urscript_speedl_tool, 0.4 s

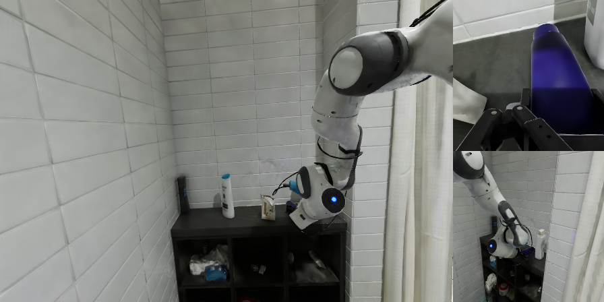R 296 416 795, -1 53 85, 97 19 -11, 65. Camera 740, -1 13 99, 100 7 0

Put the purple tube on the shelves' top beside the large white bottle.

speedl(in_tool([-0.007, 0.001, 0.006, 0.00, 0.00, 0.00]), a=5)
rq_move(182)
